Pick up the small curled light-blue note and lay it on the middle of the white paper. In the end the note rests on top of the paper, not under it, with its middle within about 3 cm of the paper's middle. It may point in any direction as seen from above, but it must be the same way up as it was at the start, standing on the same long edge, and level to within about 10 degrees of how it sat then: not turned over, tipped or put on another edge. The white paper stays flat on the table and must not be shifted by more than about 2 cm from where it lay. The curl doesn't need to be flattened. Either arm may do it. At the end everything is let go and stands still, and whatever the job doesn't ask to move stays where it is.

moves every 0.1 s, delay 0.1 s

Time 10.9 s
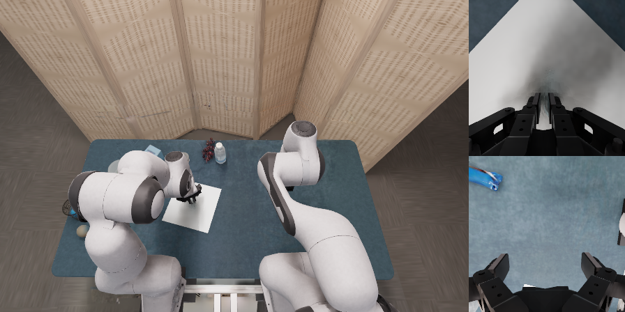C560 R562728358502600501505501400085e567646239 L462801360510598482413500451010e444645303

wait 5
L499494501
L499488503
L497472505499500500513
L495461507499500500513
L494451509499500500540
L494449508499500500540
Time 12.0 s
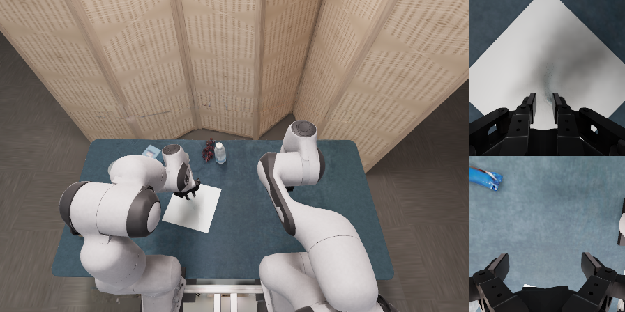C560 R562728358502600501505501400085e567646239 L460783364510598482413500451027e444641293

L496471504499500500540
L497492501499500500540
L498507499499500500540
L499503501500500500538
L499498502501500500529
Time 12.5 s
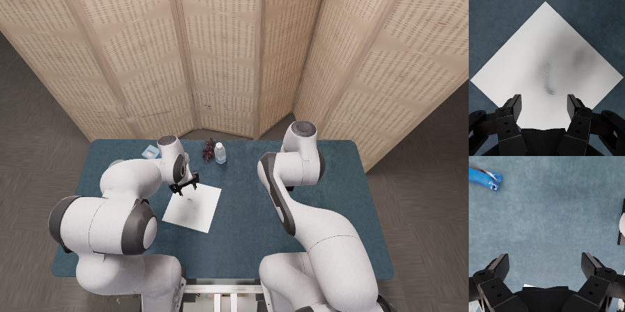C560 R562728358502600501505501400085e567646239 L460778364511598482413500451068e444640286

L499499500500500500521
L499501499500500500512
hold
hold
hold
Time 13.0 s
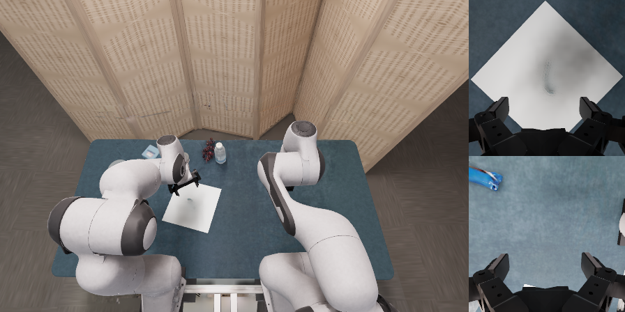C560 R562728358502600501505501400085e567646239 L459778364511598482413500451085e444640286

hold
hold
hold
hold
hold
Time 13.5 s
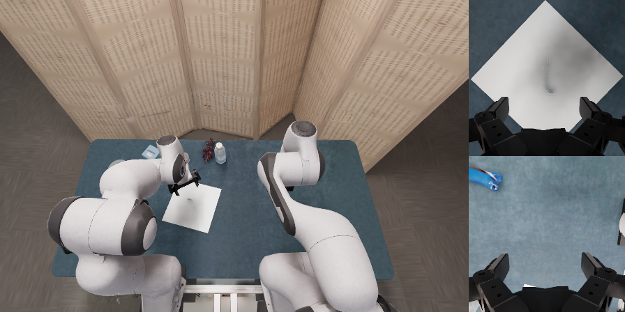C560 R562728358502600501505501400085e567646239 L459779364511598482413500451085e444640286

hold
hold
hold
hold
hold
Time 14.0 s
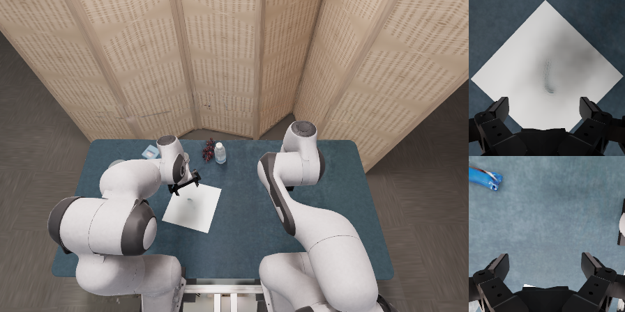C560 R562728358502600501505501400085e567646239 L459779364511598482413500451085e444640286

done
